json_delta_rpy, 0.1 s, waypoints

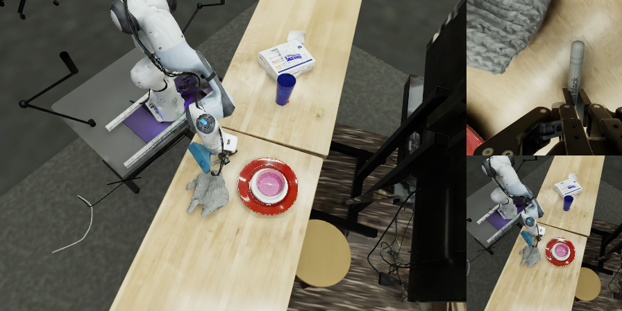R 441 -64 18, 3 17 -99, -97 26 1, 11. Camera 869 -465 1190, -30 34 -89, 74 67 0

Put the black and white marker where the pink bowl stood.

{"arm": {"position": {"x": 0.6, "y": 0.7, "z": -4.5}, "rotation": {"roll": -0.2, "pitch": -0.8, "yaw": -0.2}, "grip": 0.00}}
